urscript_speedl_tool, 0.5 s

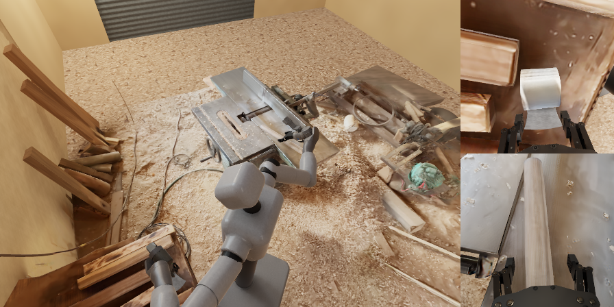R 367 1289 1234, -44 70 57, 70 -14 70, 72. L -274 1260 325, -3 100 3, 72 0 70, 51. Camera 1327, 0 77 64, 100 0 0

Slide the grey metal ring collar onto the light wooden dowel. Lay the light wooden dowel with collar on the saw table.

speedl(in_tool([-0.019, -0.005, 0.020, 0.00, 0.00, 0.00]), a=5) # right
rq_move(0) # right
speedl(in_tool([-0.002, 0.000, 0.038, 0.00, 0.06, -0.01]), a=5) # left
rq_move(43) # left
